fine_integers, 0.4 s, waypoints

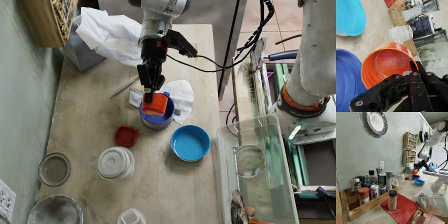R 434 24 148, 9 94 -33, 42 27 87, 3. Camera 375 600 1012, 1 -53 -85, -100 -1 0
43436,2376,14804,-5985,-23579,-16995,344

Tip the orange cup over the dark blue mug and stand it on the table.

43440,2314,14960,-6096,-23442,-17104,32
